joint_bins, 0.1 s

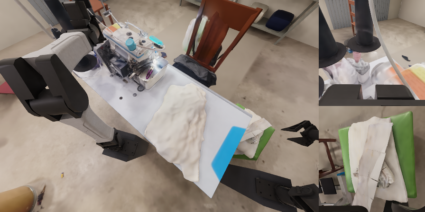R joints -40 136 81 -24 -20 2, 344 -617 -104, 35 14 -92, -59 -73 -34, 74. L joints 24 103 86 -3 -10 -4, 485 643 231, 77 53 -35, 57 -82 1, 0. Camera 33 181 586, 38 10 -92, 26 -96 0

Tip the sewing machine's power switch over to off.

128 128 128 128 128 128 255 128 126 125 129 128 128 0
